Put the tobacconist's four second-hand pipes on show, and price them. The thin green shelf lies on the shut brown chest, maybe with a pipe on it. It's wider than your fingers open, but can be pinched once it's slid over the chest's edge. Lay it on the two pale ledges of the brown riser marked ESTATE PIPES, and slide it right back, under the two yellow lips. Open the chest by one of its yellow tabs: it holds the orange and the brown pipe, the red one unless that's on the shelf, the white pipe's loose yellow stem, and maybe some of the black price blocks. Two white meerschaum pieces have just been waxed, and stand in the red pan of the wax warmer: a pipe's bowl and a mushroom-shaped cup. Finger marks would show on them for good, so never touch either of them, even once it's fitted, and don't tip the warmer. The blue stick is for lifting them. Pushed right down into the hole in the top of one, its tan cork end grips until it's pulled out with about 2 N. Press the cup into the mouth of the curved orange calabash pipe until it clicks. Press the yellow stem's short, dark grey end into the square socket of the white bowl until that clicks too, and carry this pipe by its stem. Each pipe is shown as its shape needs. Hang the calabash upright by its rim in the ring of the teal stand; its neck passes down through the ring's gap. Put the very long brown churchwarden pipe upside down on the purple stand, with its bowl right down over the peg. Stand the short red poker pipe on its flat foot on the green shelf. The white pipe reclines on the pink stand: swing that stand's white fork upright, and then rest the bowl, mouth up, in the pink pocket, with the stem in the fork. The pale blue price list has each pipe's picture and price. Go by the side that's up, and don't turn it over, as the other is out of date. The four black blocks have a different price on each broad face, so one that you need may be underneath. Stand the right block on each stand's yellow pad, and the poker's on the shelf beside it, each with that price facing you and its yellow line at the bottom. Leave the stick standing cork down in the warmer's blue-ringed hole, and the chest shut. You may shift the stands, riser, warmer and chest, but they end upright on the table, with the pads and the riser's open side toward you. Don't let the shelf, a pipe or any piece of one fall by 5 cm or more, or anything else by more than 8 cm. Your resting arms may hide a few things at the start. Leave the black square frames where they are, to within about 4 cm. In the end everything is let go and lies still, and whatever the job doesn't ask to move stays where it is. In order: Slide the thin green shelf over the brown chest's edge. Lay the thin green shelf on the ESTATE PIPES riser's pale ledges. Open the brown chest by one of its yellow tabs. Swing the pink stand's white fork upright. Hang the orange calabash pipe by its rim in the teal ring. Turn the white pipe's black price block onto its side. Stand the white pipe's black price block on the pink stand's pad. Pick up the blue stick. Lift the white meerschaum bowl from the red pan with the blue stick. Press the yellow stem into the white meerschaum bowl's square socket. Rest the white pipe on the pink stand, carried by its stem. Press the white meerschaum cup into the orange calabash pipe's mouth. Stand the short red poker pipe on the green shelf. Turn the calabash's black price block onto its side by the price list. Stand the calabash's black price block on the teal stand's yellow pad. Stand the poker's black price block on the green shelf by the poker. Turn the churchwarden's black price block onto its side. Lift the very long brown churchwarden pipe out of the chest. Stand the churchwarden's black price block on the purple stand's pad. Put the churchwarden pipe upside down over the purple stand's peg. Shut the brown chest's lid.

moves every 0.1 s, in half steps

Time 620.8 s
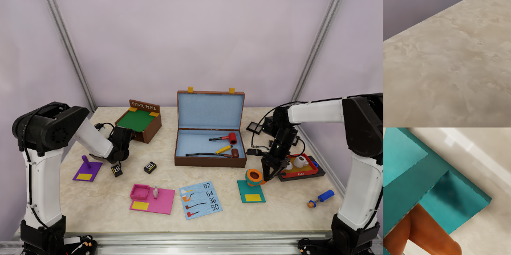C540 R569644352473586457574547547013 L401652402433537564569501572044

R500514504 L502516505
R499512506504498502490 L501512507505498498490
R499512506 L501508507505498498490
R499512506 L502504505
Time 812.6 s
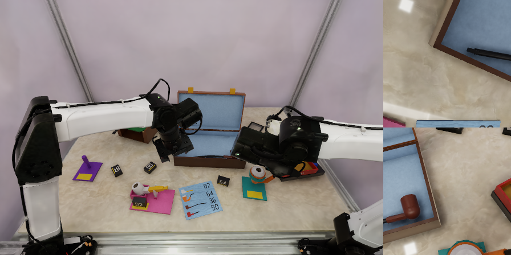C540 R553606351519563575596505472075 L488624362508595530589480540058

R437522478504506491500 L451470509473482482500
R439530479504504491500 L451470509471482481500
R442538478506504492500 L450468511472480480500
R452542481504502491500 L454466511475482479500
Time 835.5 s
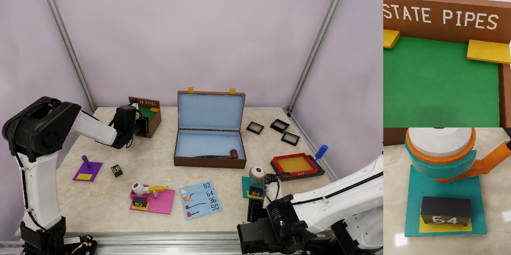C540 R557640329511561579599500486059 L442634423505538593600500495056

hold
hold
L498490477496500503500
L496482454494500504500
L495480428488502507500
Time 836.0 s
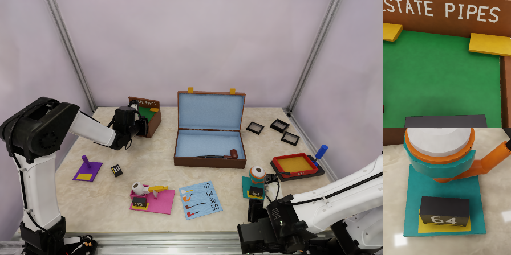C540 R558641329511561579599499486059 L442634421504538592600500495056

L495476415482504509500
L500478409476510513500
L499490403470514516500
L497504420471512517500
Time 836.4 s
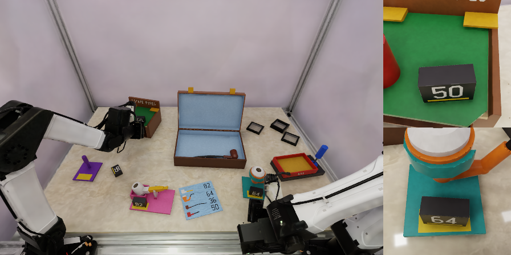C540 R558641329511561579599499486059 L441630409505545589600503492056

L498508419466516519500
L501510416461520521500
L499512412455524524505
L498508414453526524505
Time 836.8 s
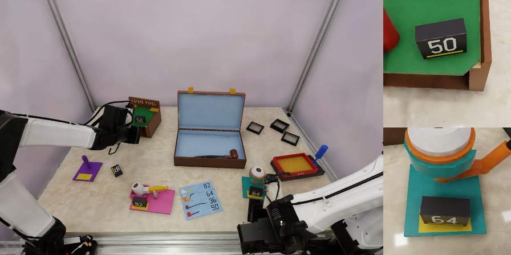C540 R557641329511561579599500486059 L439630397507560580598511484059

L499518421450528524506
L498520428450528524500
L496522431452528525500
L493522432452526525500
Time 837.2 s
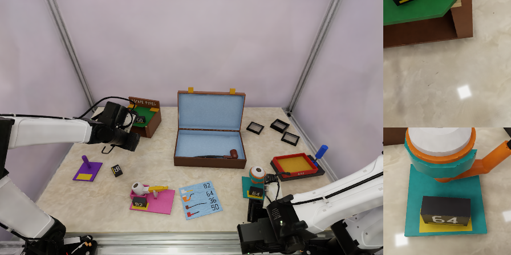C540 R557641329511561579599500486059 L438634388507576564594517469064

L491520437452526525500
L489520441450526524500
L488522443450526524506
L484528441445524526506
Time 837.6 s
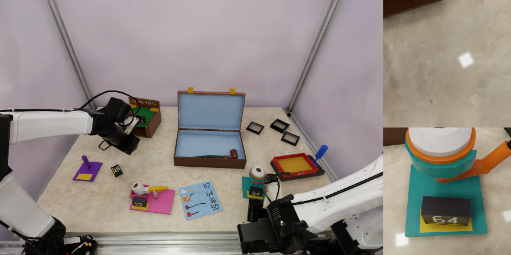C540 R557641329511561579599500486059 L438635382505587549587520456067

L484524441444524528505
L483516445444524528500
L483510445445524526500
L480508441445524526500
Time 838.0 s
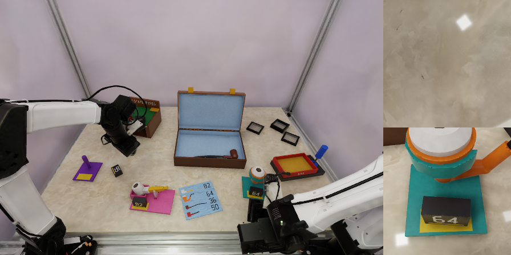C540 R557641329511561579599500486059 L436637379498595530580520443070

L477508438442524527505
L476504439445524526505
L478502445451518523500
L479498447454518522500
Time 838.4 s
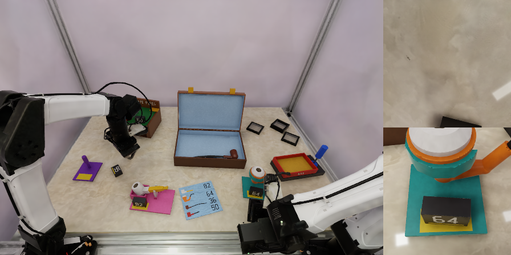C540 R557641329511561579599500486059 L435638376491599513572515432075

L477496446454516522500
L477494451456516521500
L478494454455518524500
L479492456452520525500
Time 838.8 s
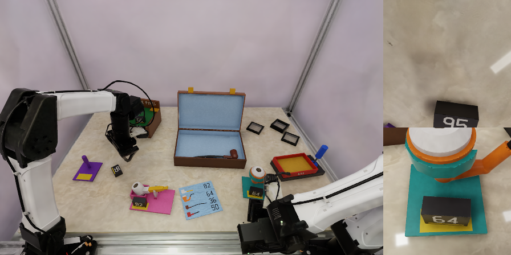C540 R557641329511561579599500486059 L433638373486599501567510427075

L480490463450520529500
L480490463447522530500
L482488460456518525500
L481484457466512519500
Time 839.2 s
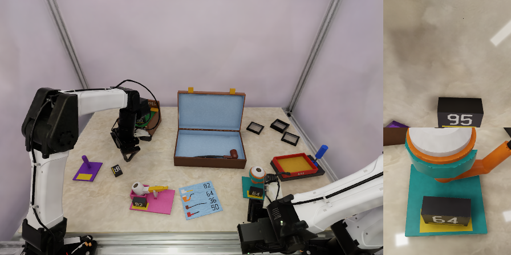C540 R557641329511561579599500486059 L433640374476596486560504420075

L482480455475508514500
L483478463480506513500
L486480469484504510500
L488482470484504510500
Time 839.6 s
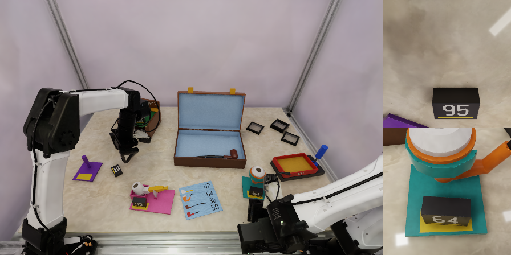C540 R557641329511561579599500486059 L432639372474595483559502419075

L489484472485504508500
L490488475488502507500
L491492478488502505500
L493498483491500505500
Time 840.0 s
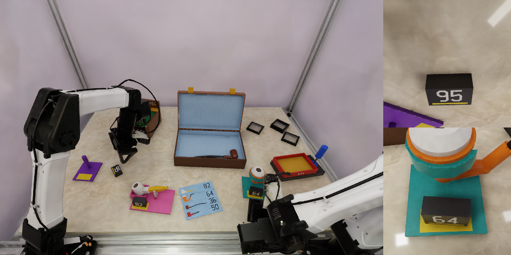C540 R557641329511561579599500486059 L431637370471594480557500418075

L495500491495500502500
L499502497
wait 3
L492522494
L483544485500498500500
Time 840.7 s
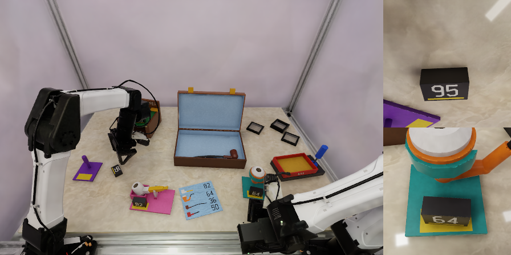C540 R557640329511561579599500486059 L430638368469592477557498418075

L477562480
L476564486
L484550501509498495500
L486542511512498495500
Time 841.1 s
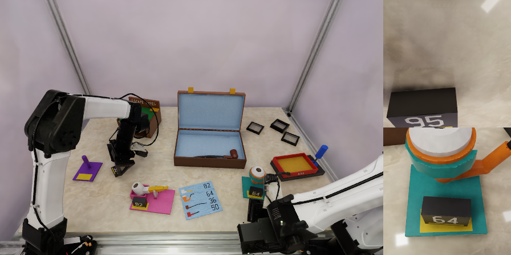C540 R557640329511561579599500486059 L428647363468591473556495418075

L486536511512498495500
L483536507511496496500
L486526506508496497500
L486522506508496497500
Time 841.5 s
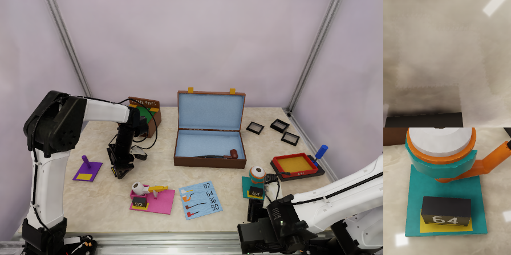C540 R557640329511561579599500486059 L427652363469591474556496418075

L488520507508498497500
L486524502505498498500
L486522502
L491514509505498498500
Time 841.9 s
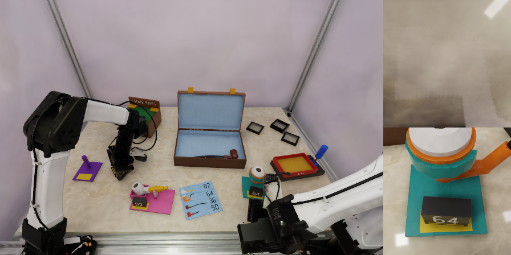C540 R557640329511561579599500486059 L426654363469592475556497417075

L495506515508498497500
L496504513507498499500
L496504513507496499500
L496504513505496498500
L496504512505496498500
L496504512505496498500
L496504512505496498500
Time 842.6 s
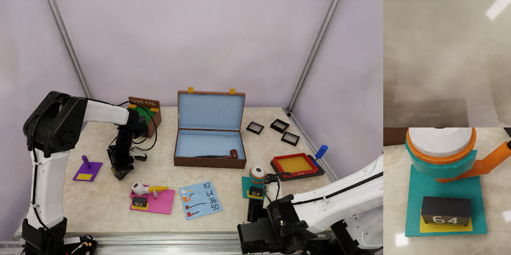C540 R557640329511561579599500486059 L426654363469592476556497417075

L496504512505496498500
L496502509505498498500
L497502505
hold
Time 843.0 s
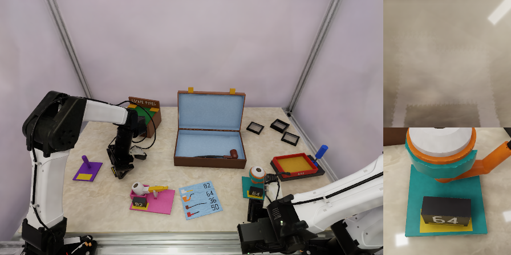C540 R557640329511561579599500486059 L426655365470593478557499418075

hold
L498498495
L498498495
L498498495
L498498495
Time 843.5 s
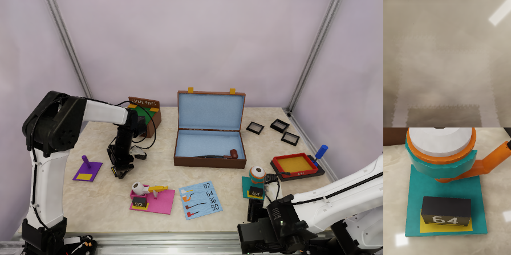C540 R557640329511561579599500486059 L426655365470593478557499418075

L500498496
L499496497
L501496498
L501496498500500500460
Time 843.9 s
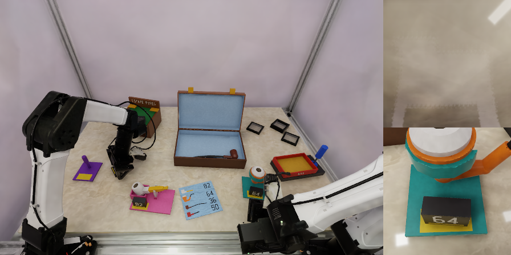C540 R557640329511561579599500486059 L425655365470593478557499418075

L500496500500500500460
L502496501500500500460
L502496501500500500460
L502496501500500500460
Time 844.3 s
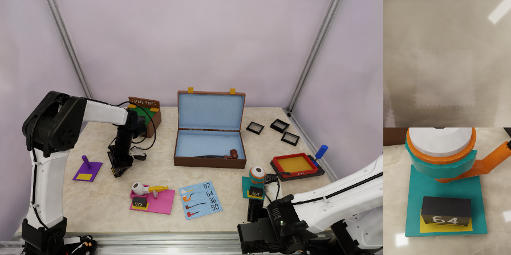C540 R557640329511561579599500486059 L425655365470593478557499418044

L502496501500500500460
L502496501
L502496501
L502496501
L500496500
L499496502
L499496502
L502496501
L502498501
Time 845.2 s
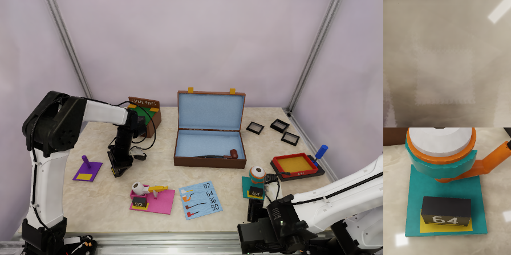C540 R557640329511561579599500486059 L425655365470593477557499418043

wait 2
L507476499502504487490
L514454498503510475490
L520444501507514463490
L521444502510514458490
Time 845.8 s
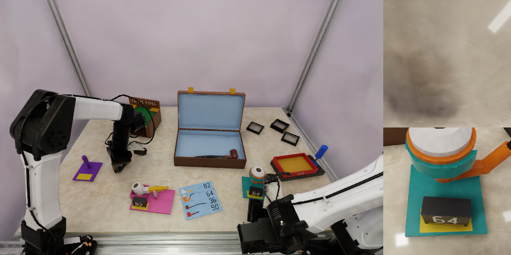C540 R557640329511561579599500486059 L427649366475595482554498416043

L521468497507516454490
L525494494505518453490
L531510495507520450490
L538512505511520445490
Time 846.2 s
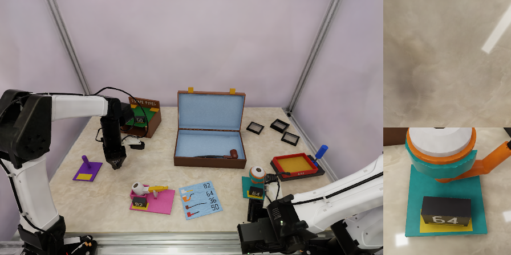C540 R557640329511561579599500486059 L428643365495599488546491412043

L543506512516520441490
L547502519519522438490
L548502519520522436490
L551502519521524435490
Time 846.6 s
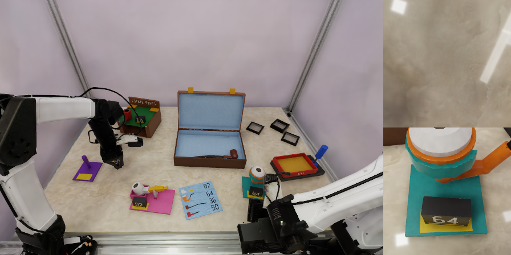C540 R557640329511561579599500486059 L431642365518598493537487408043

L551502519521524435490
L551500519522524433490
L550496520524524434490
L550494520524524434490
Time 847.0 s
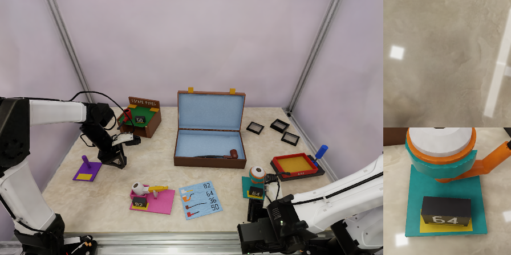C540 R557640329511561579599500486059 L435642366542591497526485405043

L549494522526524433490
L548496524526524433490
L546504529526524430490
L544510533523524431490
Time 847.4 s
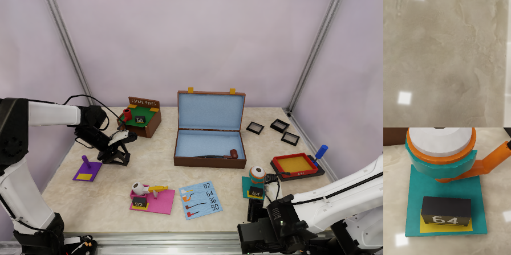C540 R557640329511561579599500486059 L438640368560580500515489402043

L541524534518524431490
L540526533518522433490
L536522540518518437490
L532514547519514443490
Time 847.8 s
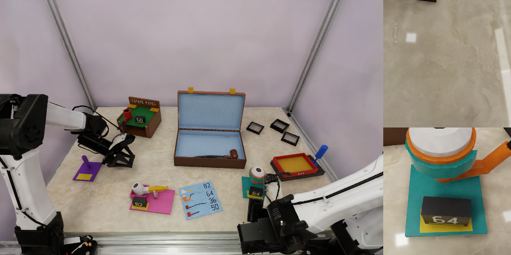C540 R557640329511561579599500486059 L441646371578563495503489401043

L528510552519510449490
L523508545515508456490
L520508537512506461490
L515508528510504467490
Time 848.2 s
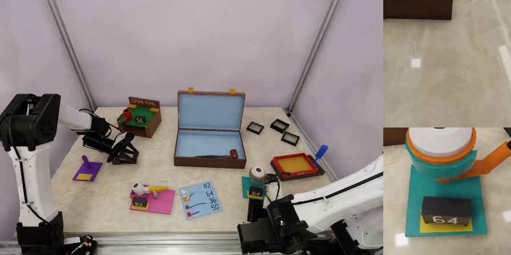C540 R557640329511561579599500486059 L444649377586551494496496400043

L513508520505502471490
L512508517502502474490
L511510519501500476490
L509510518499500475490
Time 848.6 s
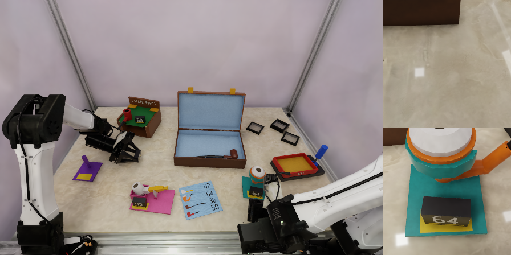C540 R557640329511561579599500486059 L445650381588546494493500400043

L509510509498498477490
L507506504497498479490
L506504501495498482490
L506504501497498483490
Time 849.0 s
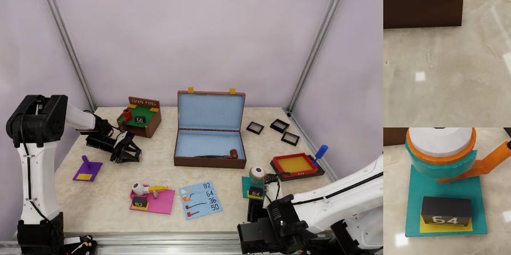C540 R557640329511561579599500486059 L445650382589545494493501400043

L506504501497496483490
L506506501495496482490
L504506500496496485490
L504504502499498488490
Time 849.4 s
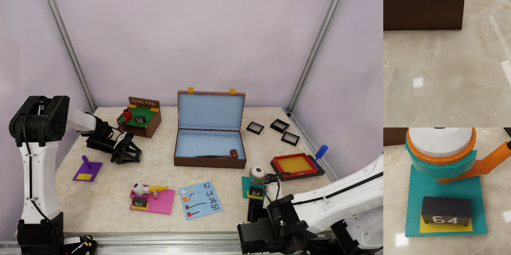C540 R557640329511561579599500486059 L446651381591541493493498400043

L504498502502498492490
L504496502
hold
hold
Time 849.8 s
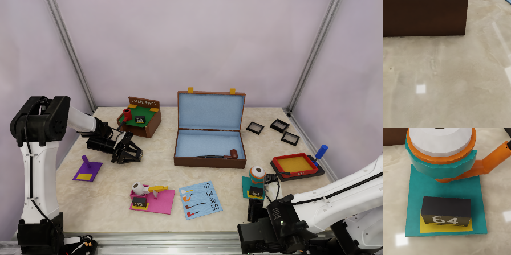C540 R557640329511561579599500486059 L446651382593537495494500400043

L500502496
hold
hold
hold
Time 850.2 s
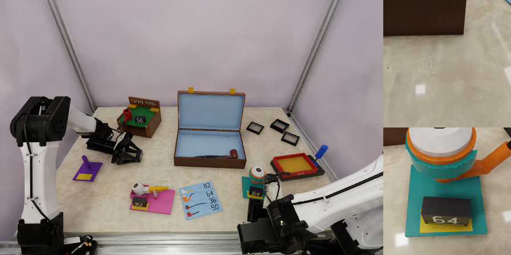C540 R557640329511561579599500486059 L446651382593537495494500400043

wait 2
L499504502
L499510502
L499514502
L499518502
L498520499
L499522497
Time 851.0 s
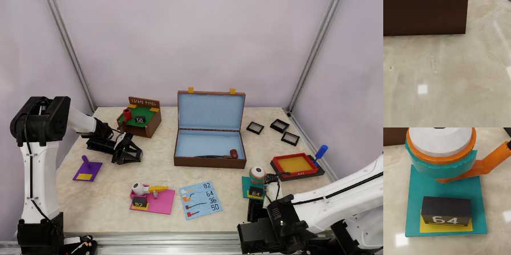C540 R557640329511561579599500486059 L446651382593537495494501400043

L499522497
L499522497
L499518497
L499516497
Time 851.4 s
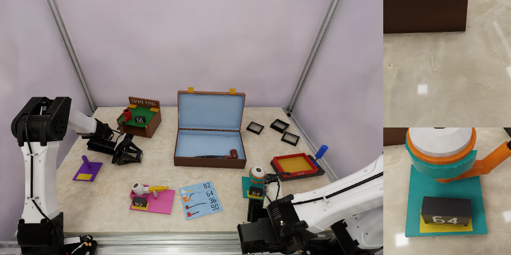C540 R557640329511561579599500486059 L446652382593537495494501400043

L499516497
L499514497
L499514497
L499508497
L498506499
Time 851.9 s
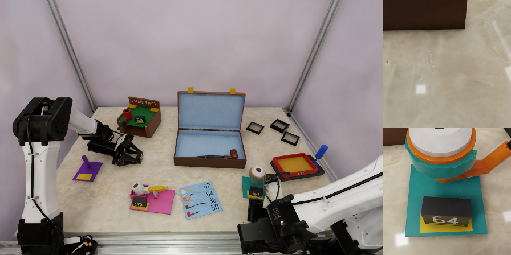C540 R557640329511561579599500486059 L446653382593536495494500400043

L498506499
L498506499
L498506499
L498506499
L498506499
L498504499
L498504499
L498504499
L498504499
L498504499500502504518
L498504499500502504518
L498504499500502504517
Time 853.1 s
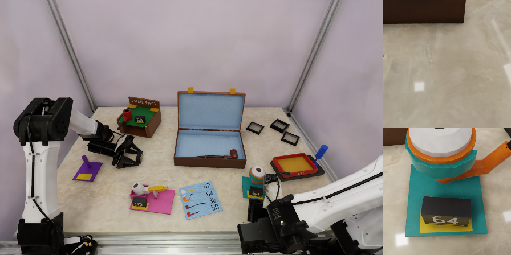C540 R557640329511561579599500486059 L446655382592538494494499400059

L502494501
L503490504
L503490504
L501490503
L503490504
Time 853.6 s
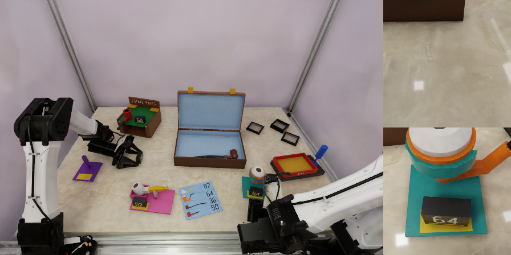C540 R557640329511561579599500486059 L446655382592538494494499400060

L504490502
L504492502
L501492503
L501492503
L501492503
L501492503
L501492503
L501492503
L501492503
L501492503
L501492503
L501476498502500510500
L500460496502500523500
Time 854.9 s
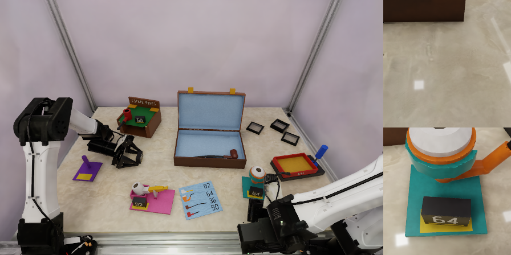C540 R557640329511561579599500486059 L445654382592540494494500400060

L497448492502498537500
L500450482500500545500
L502468470494500553500
L501484462490498557500
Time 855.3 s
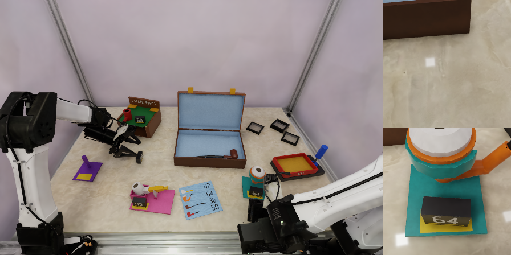C540 R557640329511561579599500486059 L445642383584553498494507400060

L499494462487496563507
L496496467489494564507
L492498476491492564508
L489498490493492564500
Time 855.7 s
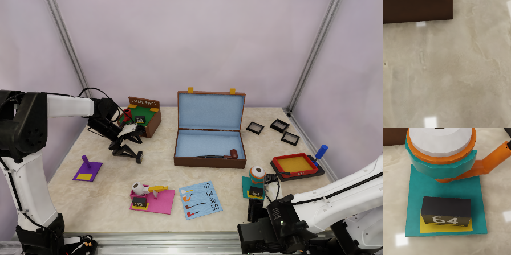C540 R557640329511561579599500486059 L447637378565576497492503400069

L485498499496492563506
L484496501498492564500
L483498498498492564505
L481496497499494564500
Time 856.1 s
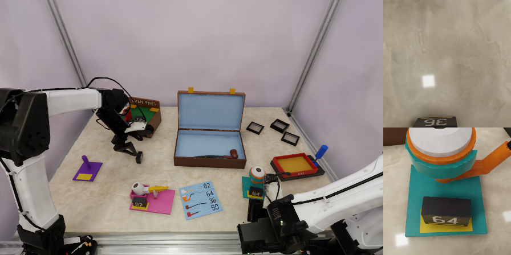C540 R557640329511561579599500486059 L448634379543590498492501400075

L480498499500494563500
L478502500500492563500
R500470504492498494500 L475512501499492562500
R502442510487494487500 L475524501495492560500
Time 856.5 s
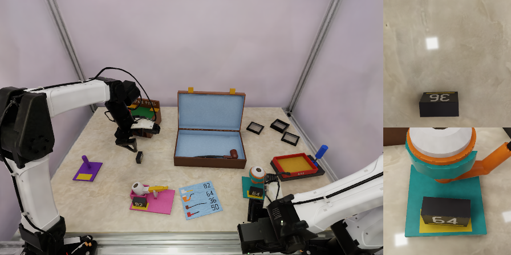C540 R557639329511561579599499487059 L448628379520598502493503400075

R502430510483492485500 L475534501495492551500
R495420511477492488500 L475538501490456538500
R495424511473490487500 L478534500490420524500
R495438506475492488500 L482528505492410516500
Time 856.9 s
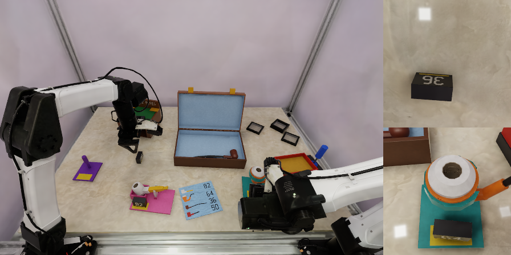C540 R556626332510565575599497489059 L446629378507600501511500401075

R486440515469488491500 L489528508494396513500
R480442522463486493500 L492528507495384511500
R480450523464486496500 L494530508496394509500
R472456535460484500500 L494530508496388509500
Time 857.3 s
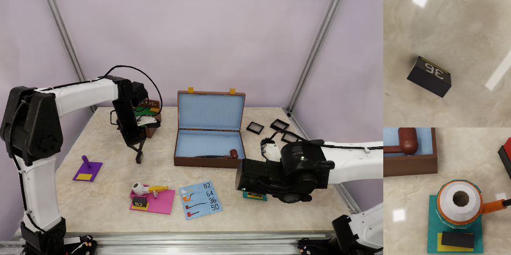C540 R553616338510574567599495491059 L446629378506600501556498417075

R470466543456480503500 L496530509496382509500
R471476546456482503500 L496530509496390509500
R466488555456482503500 L496530509495384506500
R464506556453478501500 L496530509495380506500
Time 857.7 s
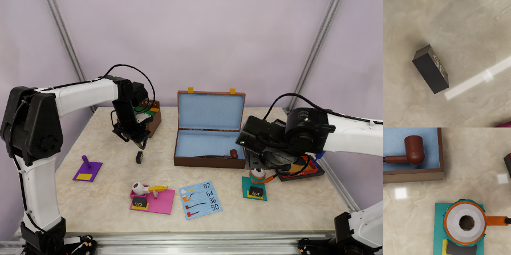C540 R553611347508582556600496492059 L447629378505600502586496450075

R466514550454480502500 L497530510496390507500
R469514558454482504500 L496530509496384507500
R468512560453482506500 L496530509496376507500
R468510551456484507500 L496530509496390507500
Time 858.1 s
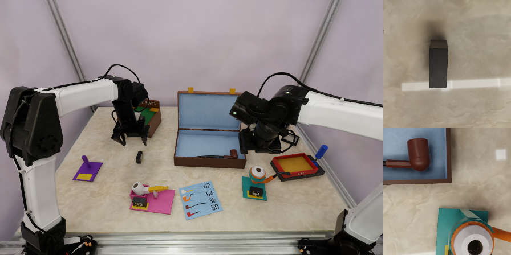C540 R551611358508592539600493497059 L447629378504600503600495501075

R472514557456486507500 L497528510496386507500
R473516556454486507500 L497530510495380506500
R471512550460486509500 L497530510496392507500
R472524557464490509494 L497530510496386507500
